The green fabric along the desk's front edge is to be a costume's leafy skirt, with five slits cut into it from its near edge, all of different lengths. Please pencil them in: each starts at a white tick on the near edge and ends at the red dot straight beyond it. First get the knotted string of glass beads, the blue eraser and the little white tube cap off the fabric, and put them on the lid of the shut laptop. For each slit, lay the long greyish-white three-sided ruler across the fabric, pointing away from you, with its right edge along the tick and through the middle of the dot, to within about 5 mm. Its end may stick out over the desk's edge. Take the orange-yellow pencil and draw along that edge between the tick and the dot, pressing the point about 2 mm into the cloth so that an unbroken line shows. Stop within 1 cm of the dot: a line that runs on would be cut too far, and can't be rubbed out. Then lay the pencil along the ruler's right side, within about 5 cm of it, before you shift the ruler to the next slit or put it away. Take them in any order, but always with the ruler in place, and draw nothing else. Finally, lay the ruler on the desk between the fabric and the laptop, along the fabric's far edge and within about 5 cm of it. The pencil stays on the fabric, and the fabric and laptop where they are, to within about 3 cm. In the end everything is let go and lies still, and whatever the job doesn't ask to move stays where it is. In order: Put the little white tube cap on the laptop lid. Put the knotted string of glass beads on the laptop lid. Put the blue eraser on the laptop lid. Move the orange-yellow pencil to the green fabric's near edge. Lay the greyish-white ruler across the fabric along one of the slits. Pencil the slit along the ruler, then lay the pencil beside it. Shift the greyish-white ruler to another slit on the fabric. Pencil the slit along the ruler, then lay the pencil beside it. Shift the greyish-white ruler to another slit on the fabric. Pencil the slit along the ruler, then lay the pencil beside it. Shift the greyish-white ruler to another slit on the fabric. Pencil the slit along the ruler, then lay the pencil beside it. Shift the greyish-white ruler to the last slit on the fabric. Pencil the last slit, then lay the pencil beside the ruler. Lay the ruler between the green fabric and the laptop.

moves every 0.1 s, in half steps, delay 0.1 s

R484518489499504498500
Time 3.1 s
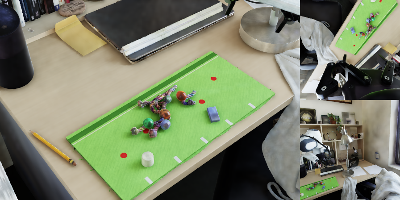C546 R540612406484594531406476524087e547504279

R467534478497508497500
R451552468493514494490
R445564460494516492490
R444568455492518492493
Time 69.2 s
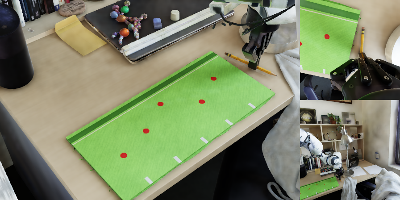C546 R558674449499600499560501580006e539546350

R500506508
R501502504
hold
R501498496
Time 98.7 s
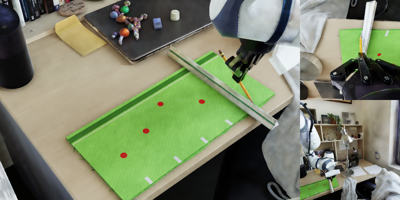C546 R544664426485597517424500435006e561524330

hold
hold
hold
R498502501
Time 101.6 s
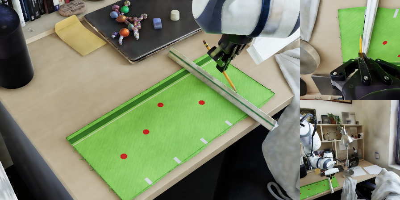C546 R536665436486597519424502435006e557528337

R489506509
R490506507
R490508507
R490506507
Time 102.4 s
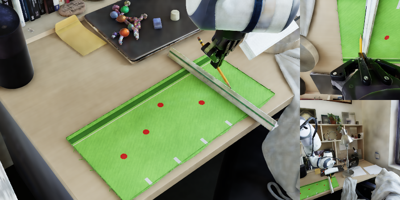C546 R533665440486597519424502435006e556530338

R489508509
R489508509
R489506509
R490506507
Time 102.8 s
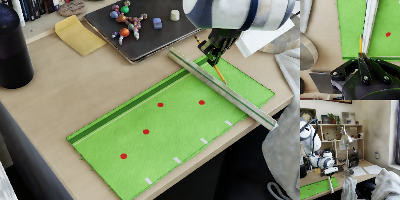C546 R532665442486597519424502435006e555531340

R490506507
R490506507
R489508509
R489508511
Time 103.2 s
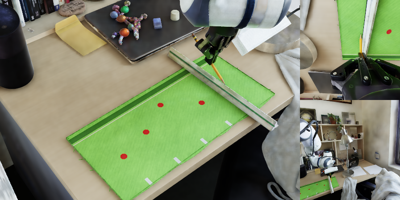C546 R530665443486597519424502435006e554532340

R489508511
R489508509
R489508509
R490508507
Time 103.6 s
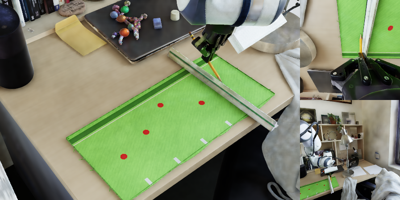C546 R529665445486597519424502435006e554533342

R490508507
R492506508
R491506510
R489506509
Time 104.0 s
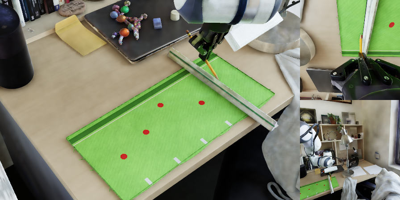C546 R527665447486597519424502435006e553534342

R492498506
R497490503
R502480499
R505472495
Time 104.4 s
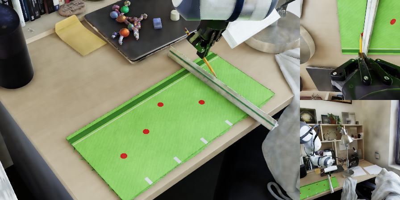C546 R526664449486597519424502435006e552535343

R504476493
R505480489
R504484487
R504486487
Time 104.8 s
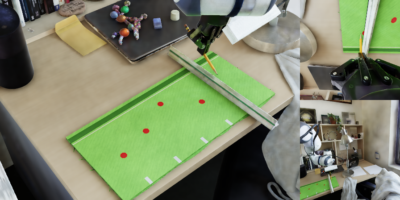C546 R526663450486597520424502435006e552534343

R504488487
R504488487
R503488488
R502490492
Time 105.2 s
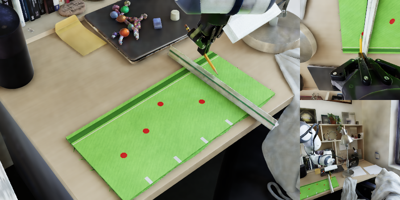C546 R527662449486597518424501435006e552534342

R502494494
R499500496
R497502495
R495502495
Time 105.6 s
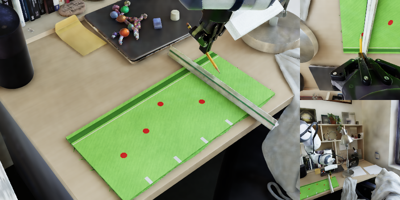C546 R527661448486598517424501435006e552533342

R495504496
R497502497
hold
hold
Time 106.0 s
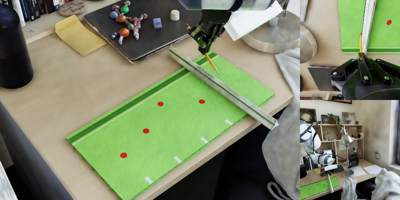C546 R527661448486598517424500435006e553533341

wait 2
R519500493490498491494
R537500485478498481494
R560506471468498472494
R576510467466500466494
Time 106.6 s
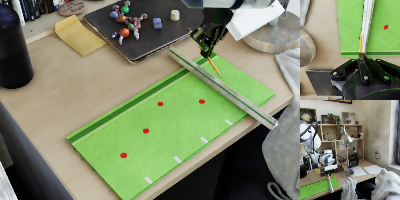C546 R529662445488599510424497435006e552533341

R557508481477502471494
R558514479478502469494
R558518477476502468494
R554520484479502471494
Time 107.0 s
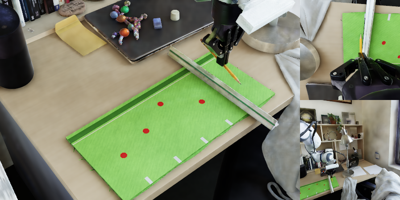C546 R538663438500600495425497434006e550533342

R550526491480502474494
R544530498482502474494
R539532501482502474494
R534530505486502475494
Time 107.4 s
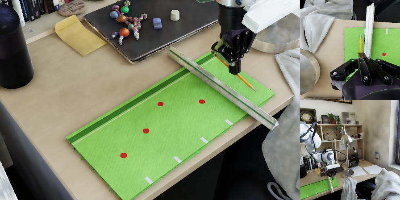C546 R544665432509598484425496434006e549535343

R528524510489502478494
R522524517493502481494
R517524519494502484494
R515526521496502484494
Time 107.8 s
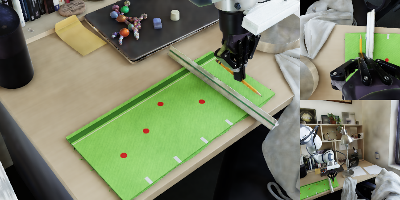C546 R547668430514596477425496435006e548538346

R513528522498500485494
R511526522498500485494
R511520520500502485494
R511514520499502487494
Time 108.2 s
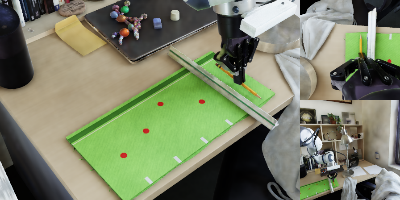C546 R547671430516596476425496434006e547540347

R513510520501502488494
R513508520501502488494
R514508518501502488494
R512508518501500488494
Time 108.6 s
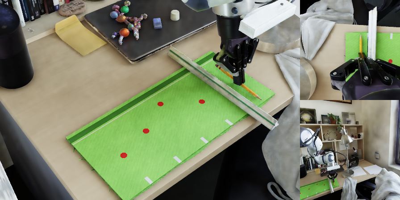C546 R548671431517595475424497435006e547542348

R508508515501500490494
R503506511500500494494
R502504507
R503500503
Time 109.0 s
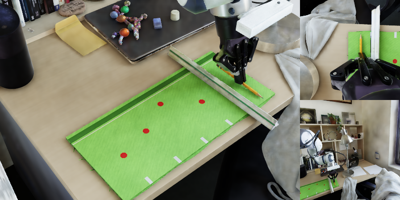C546 R548672433521595476424500435006e545543349

hold
hold
hold
hold
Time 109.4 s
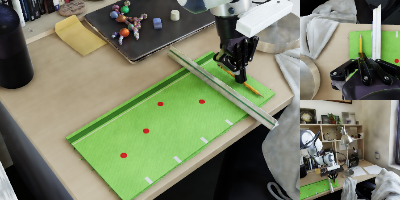C546 R549672433521595476424500435006e545544350

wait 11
R499498498500500500514
R499500498500500500514
R499500498500500500513
hold
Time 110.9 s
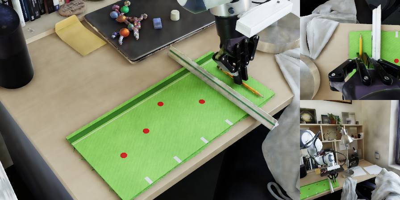C546 R549672433521595475424500435018e545544349

R496470499507500506500
R492442498513500512500
R467440493523500521506
R447450483530500527506
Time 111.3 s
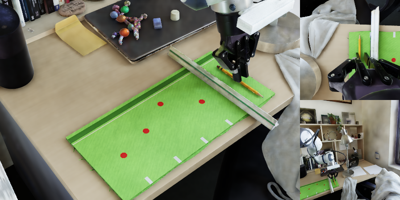C546 R548669433519596478424500435021e546541347

R450470478525500523500
R451494474523500521500
R456510479521500520500
R459518484521500520500
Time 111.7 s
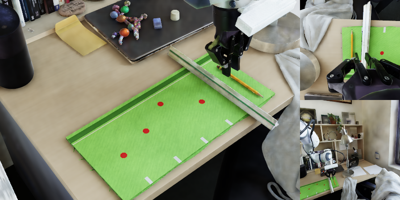C546 R540664431508599492424501435026e548531340

R468516489518500517500
R481516495513500512500
R489514501508500508500
R494514507507500506500
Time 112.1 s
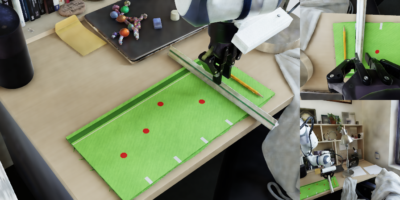C546 R536667428503600497424500435026e549529338

R497516512507500506500
R498518514505500505500
R498522514505500505500
R498520516505500505500
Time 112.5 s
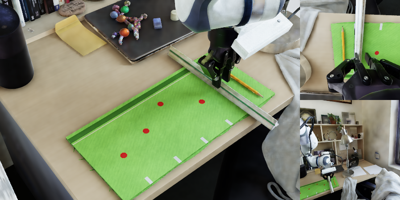C546 R536668427502600498424500435026e549529338

R497518518505500505500
R497514518505500505500
R497512520505500505500
R497512520
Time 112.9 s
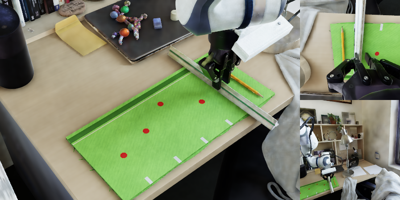C546 R536669427501600499424500435026e549529338

R498512516
R499510512
R499504510
R501500511
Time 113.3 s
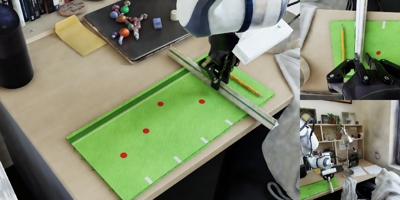C546 R535671428499600501424500435026e549530339

R502498509
R501498504
hold
hold
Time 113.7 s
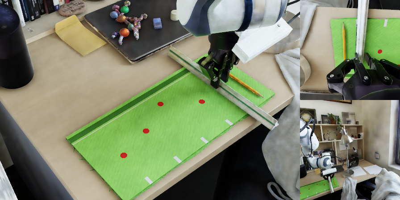C546 R535671430499600501424500435026e549531340

hold
hold
R501500498498500499474
R501500498498500499474
R501500498498500499478
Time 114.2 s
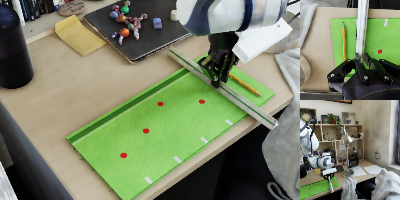C546 R535671430499600501424500435017e549531340

R501500498498500499488
hold
R501498498
R490474491
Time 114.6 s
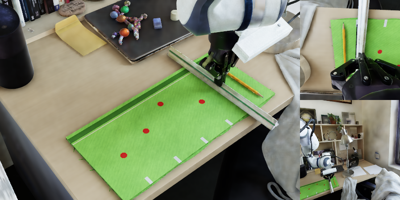C546 R535671430499600501424500435004e549531340

R480450482
R458454463
R446462450
R442476438
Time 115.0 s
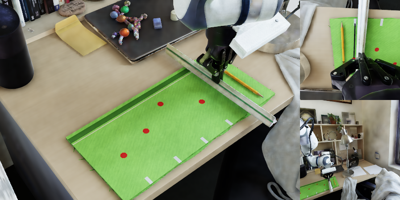C546 R531667429499600500425499434004e548529338

R449486436
R464488449
R476494460504506499496
R482500468504506499496
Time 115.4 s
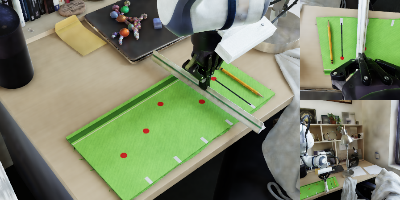C546 R525667423499600498426498433004e546527336

R485504473504506499496
R484504475504506499496
R485504479506504500496
R484506481507504498496
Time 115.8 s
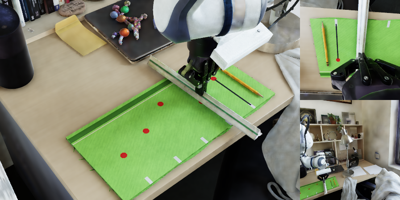C546 R523669420499600497425498433004e545526335

R486506482507504498496
R488506484507504498496
R493504488507504498496
R498502491505504497496
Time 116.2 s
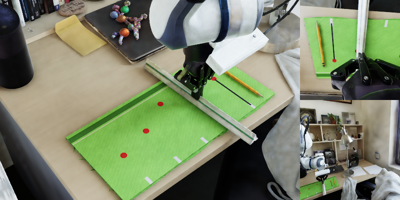C546 R521670418499600498425498433004e544526335

R500500492505504497496
R500500492505504497496
R500500492505504497496
R500500492505504497496
R502498492
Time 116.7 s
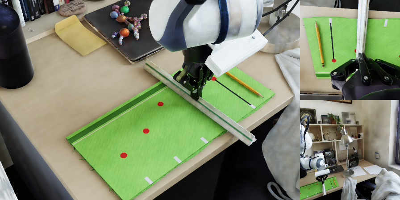C546 R521670418499600499425498434004e544526335

R502496492
R504494493
R504494495
R503494497
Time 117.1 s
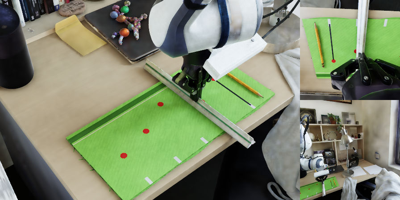C546 R521670417500600500424500435004e544526335

R502496499
hold
hold
R499498504
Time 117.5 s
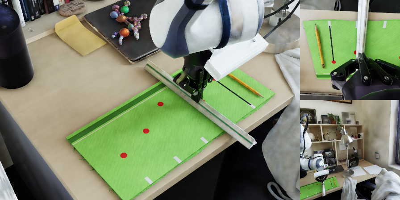C546 R521670417500600500424500435004e544525334

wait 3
R499500502500500500520
R499502502500500500520
R499500502500500500518
R499500502500500500508
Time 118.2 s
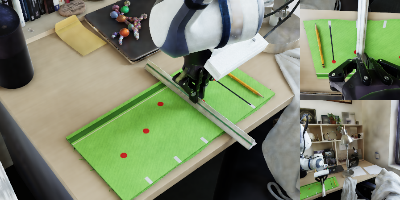C546 R521670417500600500424500435020e544525334

R509476507490500491500
R520452512480500484500
R543452526473502478500
R561462542473502478500
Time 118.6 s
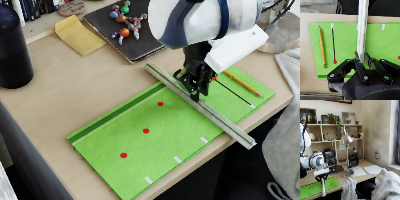C546 R523667417504600495424500435024e543525334

R573484549475502478500
R580506555474502480500
R581522558474500480500
R577528561474498482500
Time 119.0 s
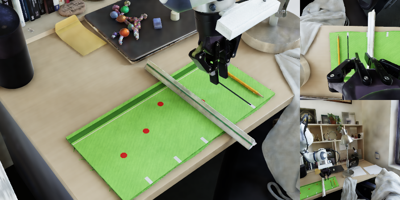C546 R535660422516597483423502436024e543528337

R551530549478496488500
R542538545480496490500
R535544539480496490500
R534548534480496490500
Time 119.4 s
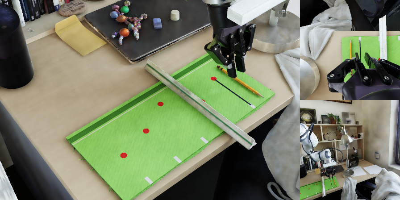C546 R545661428524594474422502437024e543536344

R530548533482496491500
R522542527485494494500
R511542520488494497500
R503540513490496499500
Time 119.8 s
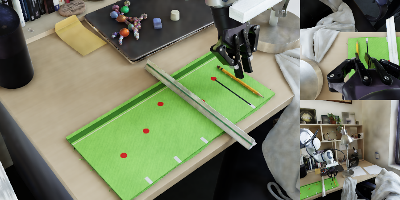C546 R549666431529590468422503437024e542544350

R500538508491496502500
R500538506493496502500
R501538504493496502500
R501538502493496502500
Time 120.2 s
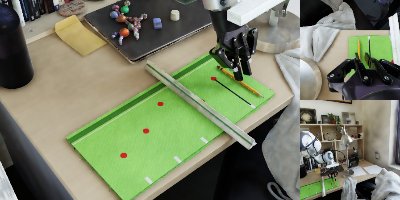C546 R549669432530589466422502437024e541548352

R499534502493496502500
R499528502493496502500
R499524502493496502500
R501520502495496503500
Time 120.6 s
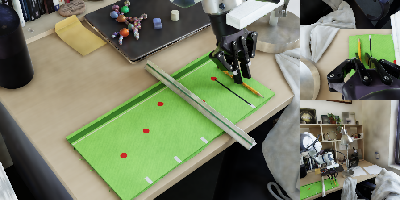C546 R549670432530589466423502437024e541549352

R501518502495496503500
R502518501495496503500
R500518500495496503500
R500514500
